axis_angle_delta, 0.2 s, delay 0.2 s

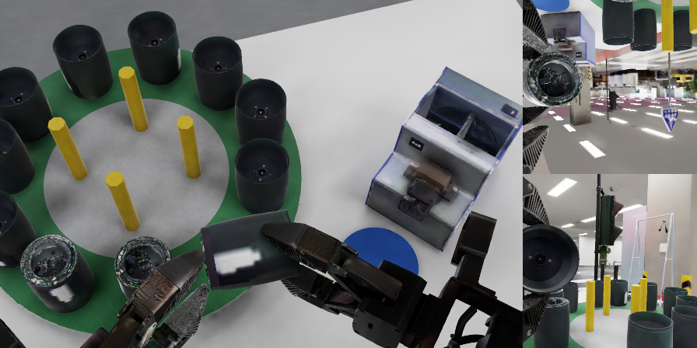R 395 -35 214, 63 77 -4, 0 -4 -100, 69. L 378 15 223, 65 -76 1, -1 0 100, 86. Camera 122 13 838, 49 -9 -87, -17 -98 0

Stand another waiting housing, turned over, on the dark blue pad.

right position: 0.9 -3.8 -0.1; rotation: -0.96 -0.21 0.20 17.8; gripper: 4.6
left position: -0.9 3.2 -1.5; rotation: 0.77 -0.43 -0.47 15.0; gripper: 8.7
